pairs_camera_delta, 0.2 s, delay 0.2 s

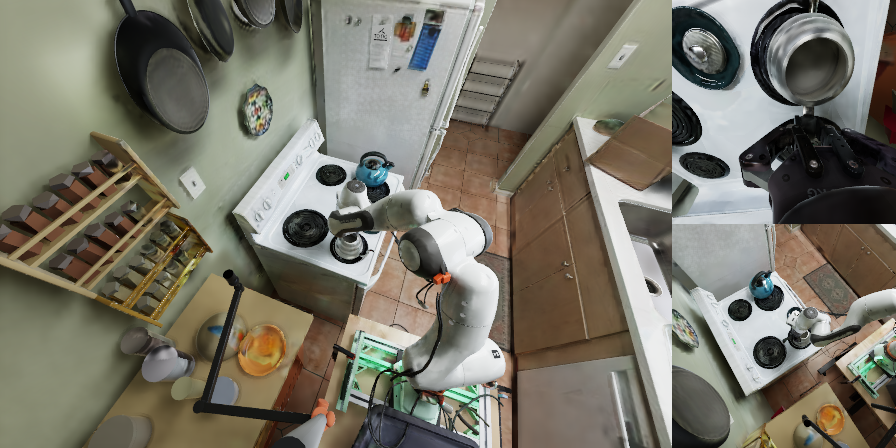R 8 23 1183, -18 46 87, -61 64 -47, 25. Camera 1093, 0 -57 -82

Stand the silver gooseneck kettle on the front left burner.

position x=-1 y=-7 z=+7 rotation rx=+0.7 ry=-0.2 rz=-1.2 grip=-25
